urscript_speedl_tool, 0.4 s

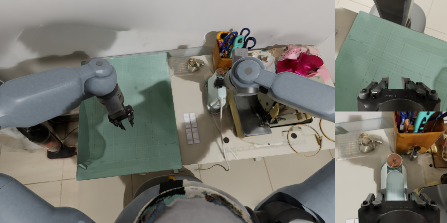R 228 766 396, 1 94 34, 100 0 -3, 41. L -158 779 219, 11 97 -21, -89 0 -46, 28. Camera 893, 0 94 35, 100 0 0

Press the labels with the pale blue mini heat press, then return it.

speedl(in_tool([-0.115, -0.082, -0.040, 0.03, -0.03, -0.10]), a=5) # right
rq_move(255) # right
speedl(in_tool([0.000, 0.000, 0.000, 0.00, 0.00, 0.00]), a=5) # left
rq_move(184) # left
